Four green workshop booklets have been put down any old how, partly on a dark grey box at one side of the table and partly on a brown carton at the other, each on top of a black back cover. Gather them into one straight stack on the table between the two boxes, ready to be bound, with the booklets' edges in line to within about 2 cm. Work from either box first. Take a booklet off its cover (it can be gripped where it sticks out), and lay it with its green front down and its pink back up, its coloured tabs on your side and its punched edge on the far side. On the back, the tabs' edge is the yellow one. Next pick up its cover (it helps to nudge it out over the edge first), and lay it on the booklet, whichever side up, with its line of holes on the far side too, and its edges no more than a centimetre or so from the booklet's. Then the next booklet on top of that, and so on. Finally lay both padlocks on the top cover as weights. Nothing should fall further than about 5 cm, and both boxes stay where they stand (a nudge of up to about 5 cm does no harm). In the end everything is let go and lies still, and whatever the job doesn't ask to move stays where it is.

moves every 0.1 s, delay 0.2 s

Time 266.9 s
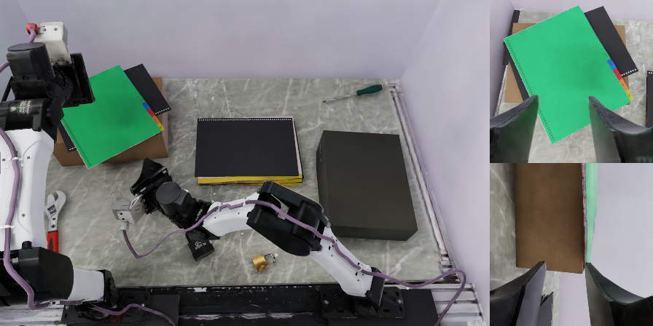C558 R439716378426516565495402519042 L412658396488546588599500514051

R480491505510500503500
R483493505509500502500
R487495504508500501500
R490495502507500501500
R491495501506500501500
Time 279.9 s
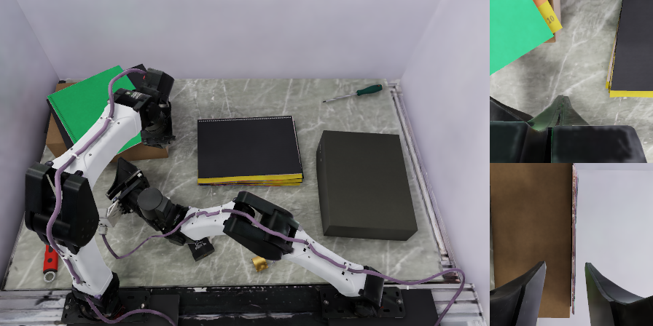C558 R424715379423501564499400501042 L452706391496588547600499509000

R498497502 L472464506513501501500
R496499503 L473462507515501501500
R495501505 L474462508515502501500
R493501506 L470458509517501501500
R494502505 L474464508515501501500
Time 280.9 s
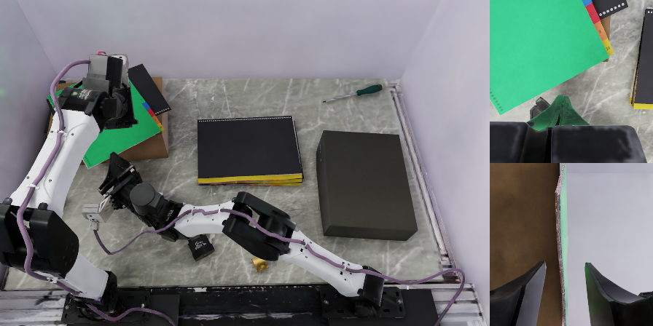C558 R419712380423499564501400500042 L432685393491575566599501513000

R494506508 L478456508519503501500
R492505508 L473452508520502502500
R494505507 L478456508518502501500
R494506508 L478453507519503502500
R493505508 L479450508520504502500
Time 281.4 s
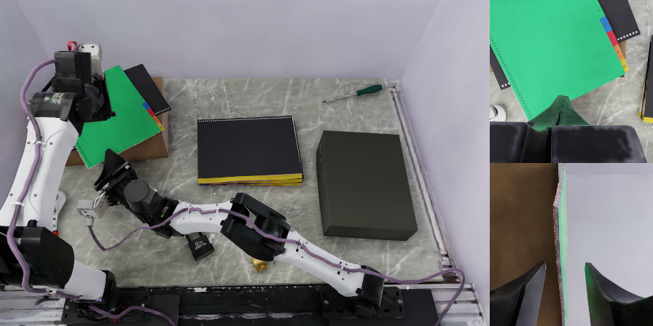C558 R416712383423499564501400500042 L421675394487565575599501516000

R493504508 L479453507520503502500
R492505508 L482454506519503503500
R492506509 L488458506518504503500
R491506509 L494465506514504503500
R491507509499499497500 L496471506512504502500
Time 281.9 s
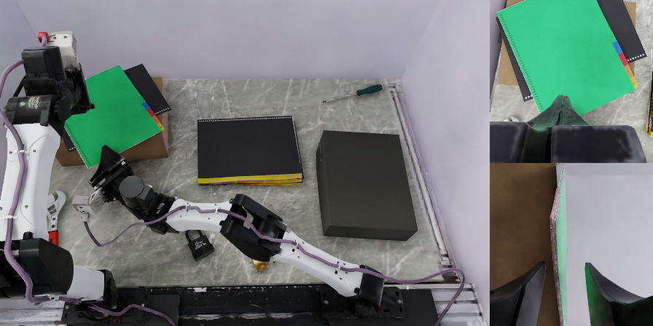C558 R413711385424499565501400500042 L413665394485556582598500518000

R492507507499499497500 L499475505511504502500
R493507505499499497500 L499478505510504501500
R495508503499499497460 L499479504509503501500
R496508501499499497460 L499480504509503501500
R498507500500499497470 L500481503508503501500
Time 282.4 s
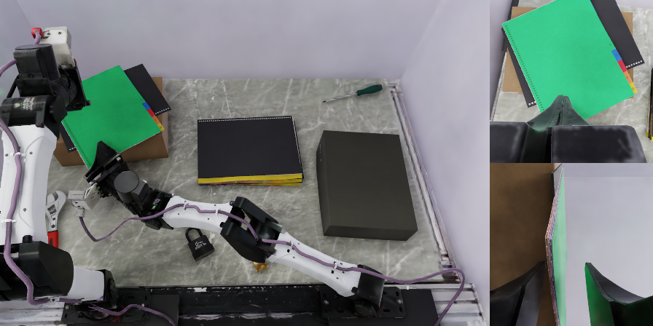C558 R410711388424499565501400500036 L412662395486552584599500517000

R499504500500499498492 L500485503507502501500
R499503500500499498492 L500491502504501501500
R499503500500499498492 L500498502
R499502500 L500504501
R499501500 L500505500
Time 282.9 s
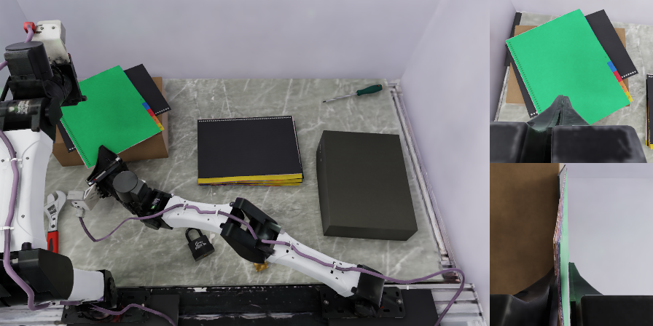C558 R410712388424500565500400500009 L411656396487544589599500514000

R500494500 L500506500
R500487500 L500505500
R501477499 L500505500
R502469499 L500505500
R503464499 L500505500
R503460499 L500505500
R504457499 L500505500
R504457498 L500505500
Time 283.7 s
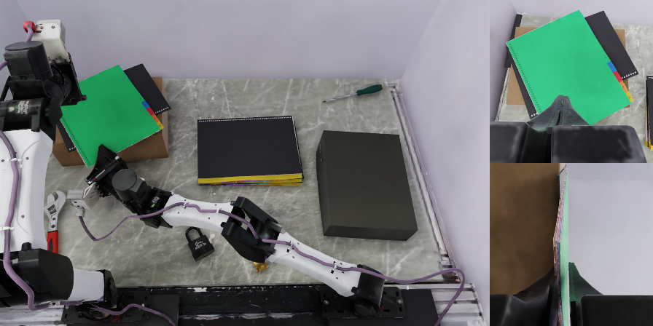C558 R410712389423502564498400501009 L411656396487544589599500514000

R504456498501501503492 L501505500
R504455498502501504492 L501505500
R504457498502501504492 L501504500
R505454499502501505492 L501503500
R505451498502501505492 L501503499
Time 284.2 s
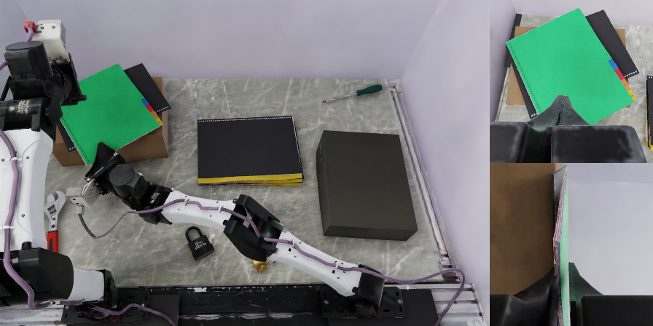C558 R410709389423506564494400502009 L411657396487544589599500514000

R505450498503501505492
R505451498503501506492
R505453499503502506492
R504454498503501506492
R504454498503501506492
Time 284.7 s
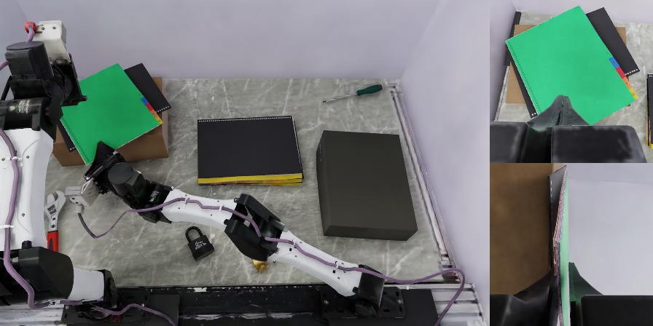C558 R410708389423508563493400503009 L411657396487545588599500514000

R505454499503501507492
R505454499503502507492
R504455499503501507492
R504459499503501507492
R503466500504501507492
R502476500503501506492
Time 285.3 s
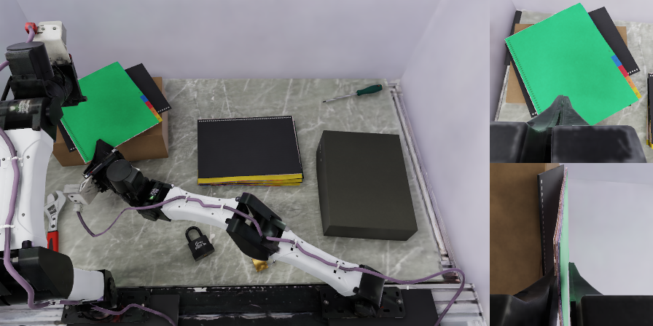C558 R410704389423508563492400503009 L411658396487546588599500514000

R501490501502501504492
R501501502
R500506502
R500507501
R500508501
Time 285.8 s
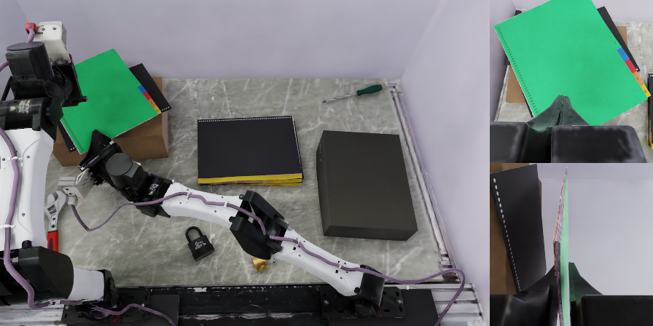C558 R411695388423502564498400501009 L411658396487546588599500514000

R500509501
R499510501
R499511500
R499511500
R499511500
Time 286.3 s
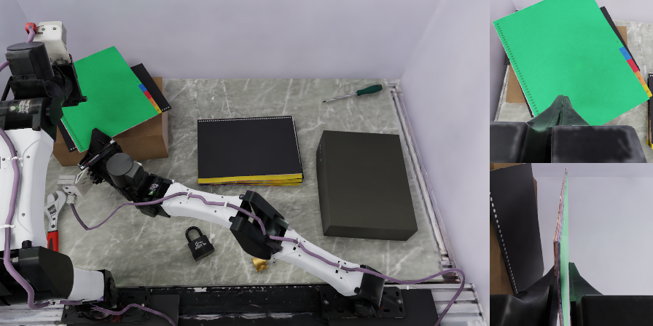C558 R411694389423500564500400500009 L411658396487546588599500514000

R499511500
R499510500
R499510500
R499510500
R499509500
R499508500
R499507500
R500503500
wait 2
R500496500
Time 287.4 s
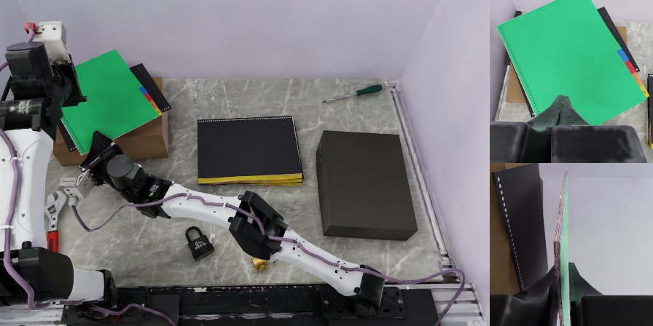C558 R411697389423502564498400501009 L411658396487545588599500514000

R500496500
R500496500
R503489501499499501492
R507483502497498501492
R516472505493497502492
R523454506490495505492
R525433507491495509492
R519426504494496511492
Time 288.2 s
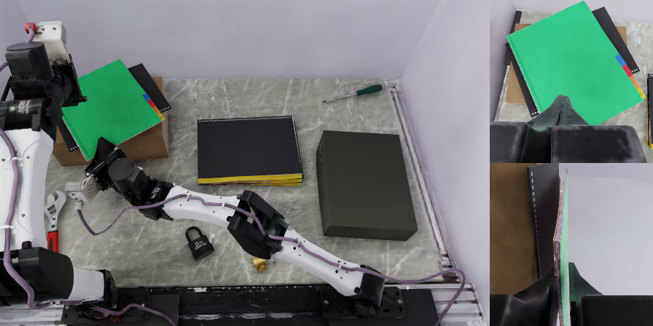C558 R412705389423510563492400506009 L411658396487545588599500515000

R522429503493496512492
R526443501490495509492
R532454501486494507492
R525459499488495506492
R528453500488496508492 L498501496
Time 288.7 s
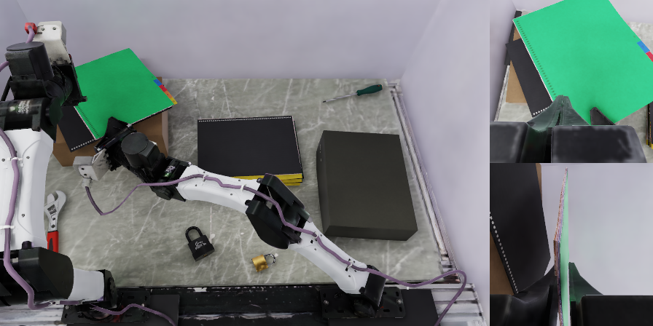C558 R422689394422510562499401515009 L411658396487545588599500515000

R533451503487496509492 L497502492500499500500
R539454504485496508492 L496502488
R533458502487496507492 L496500489500499500500
R534456502487498508492 L492501482500497499500
R535459501485498509492 L488506474499495499500
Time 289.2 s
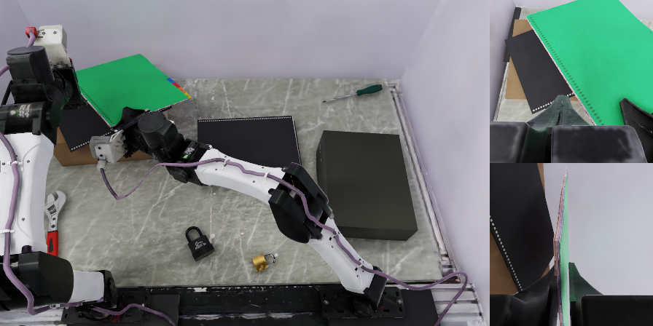C558 R433681397420516558503405530009 L412659394487546588599500514000

R540464501482498508492 L486511466498494499500
R530469497485497507492 L489508472498495499500
R530468497485497508492 L489508470498495499500
R532468499485498508492 L488513468497494499500
R537470500483499508492 L485521460496492498500
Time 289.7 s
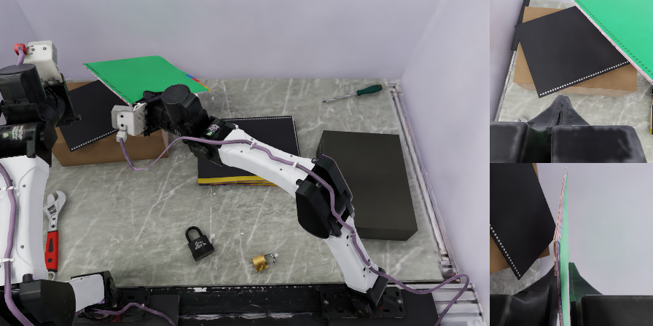C558 R445672402420520557510411544009 L409659384483545588598499519000

R531471497486499507492 L488517467497493498500
R532468497486500508492 L490515466498493499500
R531466496485500509492 L490517467498493499500
R533466497483500510492 L488524461496492499500
R526465494487499510492 L489520468496492499500
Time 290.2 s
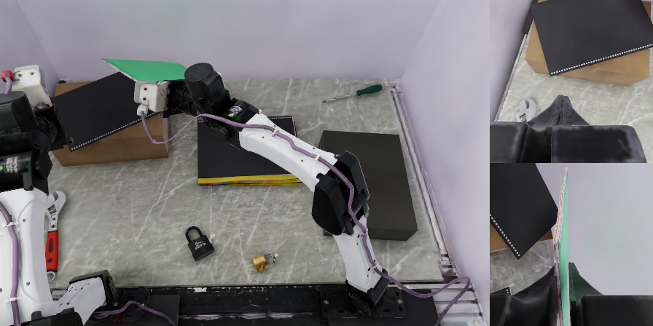C558 R457668407421525557516420558009 L406663371477546586596499527000

R526459493488499512492 L491519468497492499500
R528453493488500513492 L492522468497492499500
R531450494487500514492 L490529462496490498500
R525451492490500512492 L491522468496492499500
R526453491489501513492 L493522469497492499500
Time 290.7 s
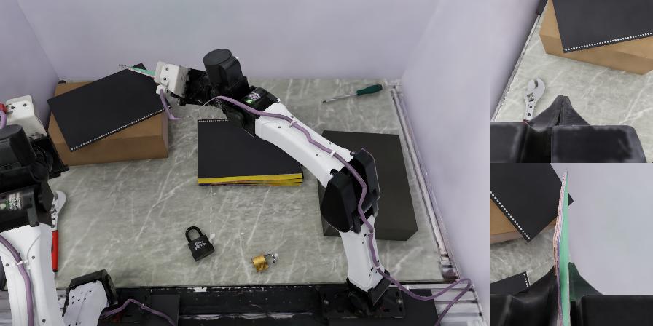C558 R467668410422531554522433571009 L403670357469546583594499535000

R526456490488501513492 L494525469497491499500
R528459489485501513492 L494533464496490499500
R521461488488499511492 L495526472496492499500
R525459488486500513492 L495523474497492499500
R531459489483501515492 L496524475496492499500
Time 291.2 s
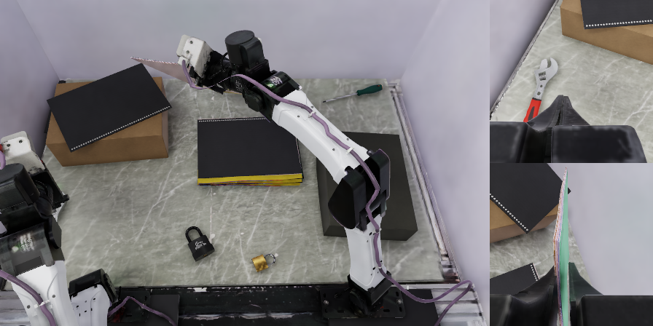C558 R476662413422532554532447578009 L401677344460545580589499546000

R535462488478502517492 L497523478496493499500
R538463487476503518492 L498517484496495499500
R536465485475503519492 L498510492497497499500
R531468481474502519492 L497508496496498499500
R526472479473501519492 L497506497497498499500
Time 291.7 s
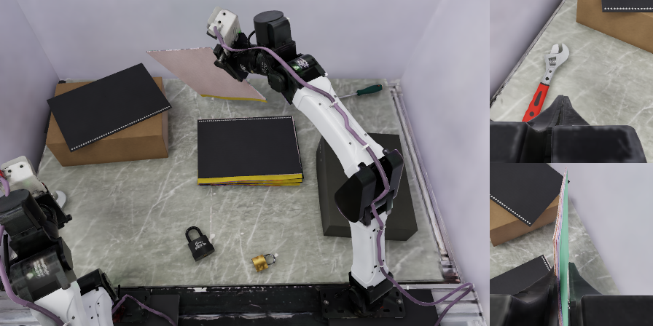C558 R489657417422533553545470584009 L401683336453544577585499552000

R524474479473501519492 L497505498497498500500
R520479480473500519492 L497504498497498500500
R519487482472500519492 L497504498
R517493483471499518492 L498504499
R516498486470500518492 L499503500
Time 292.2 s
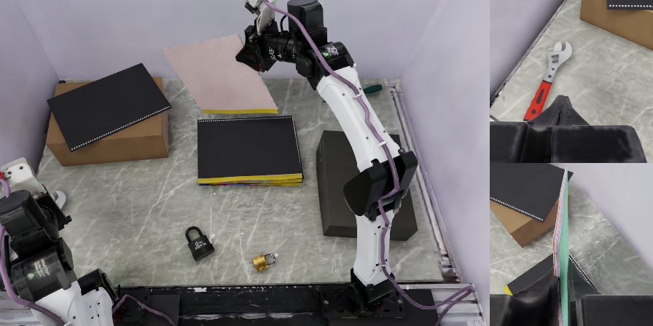C558 R501654418421533551555502584009 L400684335452545575584500554000

R515505488469499517492 L500503501
R513513490467499517492 L500502502
R512523493466498516492
R511534496464498515492
R512545499462498514492
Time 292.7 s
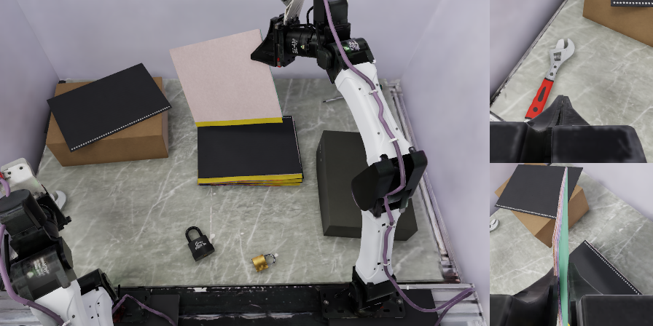C558 R510654418418531547556533576009 L400685335451547574584500555000

R512548500462498514492
R513547499464498515492
R513544499466498515492
R508532495472497514492
R507530495474496513492
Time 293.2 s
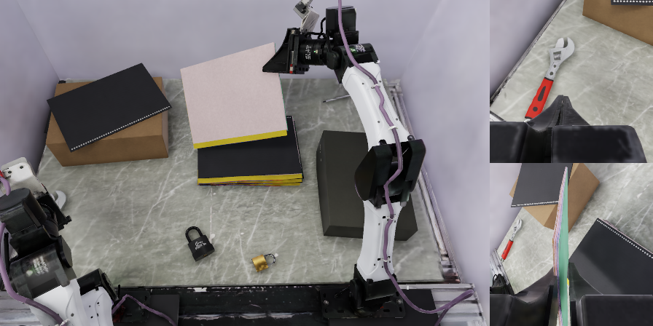C558 R518669423416536540554563556009 L400685335452548573584500555000

R508532494474496513492
R509532493475496513492
R510538492473497513492
R511541491472497514492
R514540492473497514492
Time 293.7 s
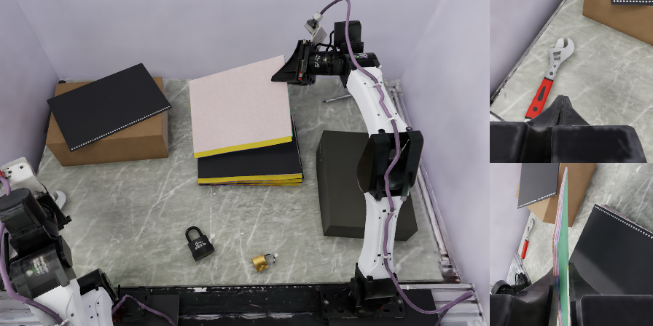C558 R524682426414536535549578539009 L400685335452548574584500555000

R515540491473497515492
R513537489474497514492
R510533486476497514492
R506525485478496513492
R504521486481496512492
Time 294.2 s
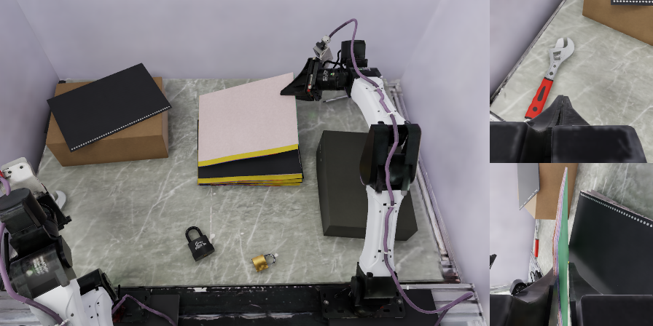C558 R532698429412536532543588520009 L400685335452548574584500555000

R501518486483496511492
R500516485484496510492
R500515484485496509492
R500514485485496509492
R500514485485496508492
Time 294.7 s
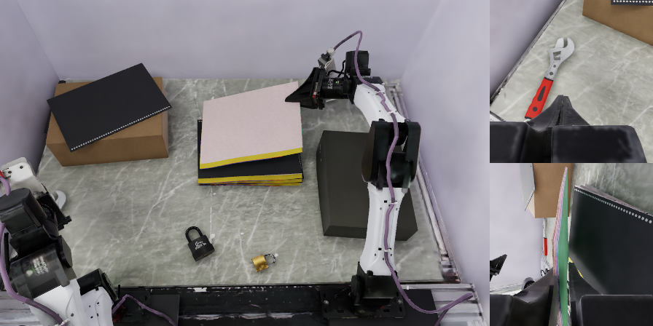C558 R536705429410533530538592511009 L400685335452548574584500555000

R499513484485496508492
R498514484486496508492
R498514484487496507492
R498513485487496507492
R497511485488496506492
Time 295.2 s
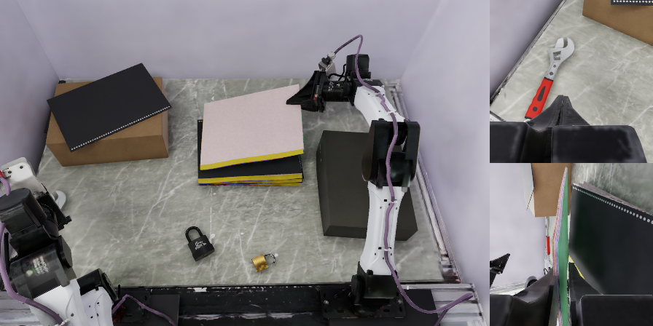C558 R536707429410532529536593509009 L400685335452548574584500555000

R497509486488496506492
R497508486489497506492
R497508486489497506492
R497508486489497506492
R497505487490497505492
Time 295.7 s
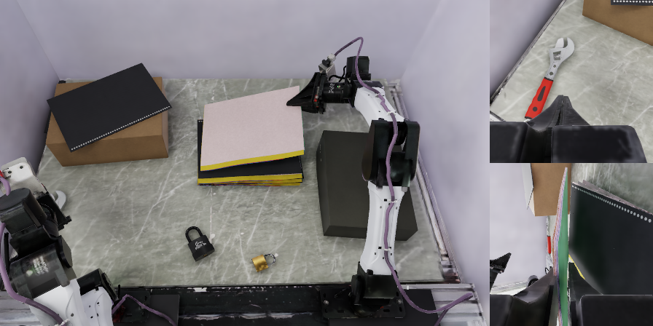C558 R537709428409531528535594507009 L400685335452548574584500555000

R497502489491497505492
R498499491493498504492
R498496493495498503492
R499495495497499502492
R499495497
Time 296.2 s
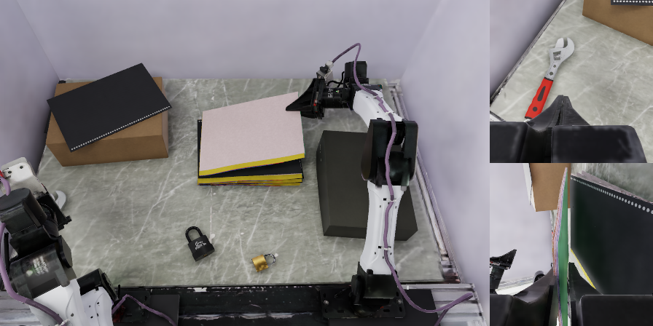C558 R536712426408531525532595502009 L400685335452547574584500555000

R499496499
R500496500
R500497501
R500497501
R500497501
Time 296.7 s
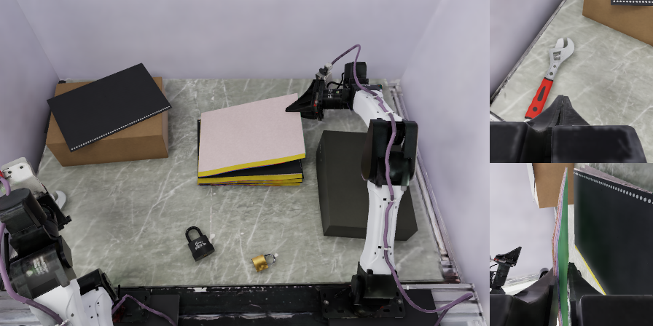C558 R536711425407530522530595499009 L400685335452547574584500555000

R500497501
R500497501
R500497501
R500497501
R500497501
R500498501
R500498501
R500498501
R500499500 L500500502499502501514
R500501500 L501500505498504501505
R500504499 L501500512495509504507
R501508498 L502500519491514506500
R501511497 L503502526488519508511
R501512498501501500492 L503500531487522510509
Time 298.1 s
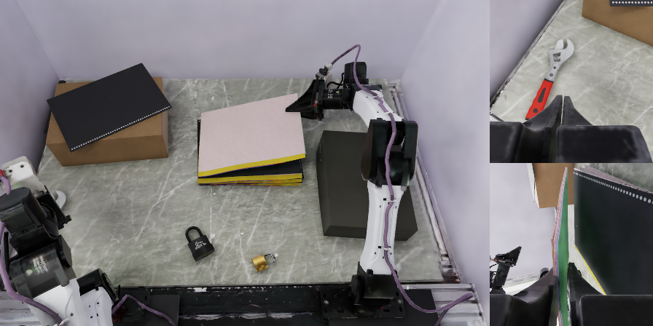C558 R536712425407530522530595498009 L400685336453548574585502553004

R501510499502501500540 L504499533487523512513
R501507501502501500540 L505498534487524514508
R501504502503501498536 L506498534488524515512
R502504504504502496500 L505500534488523515508
R503509504504502491500 L504501533488522516512
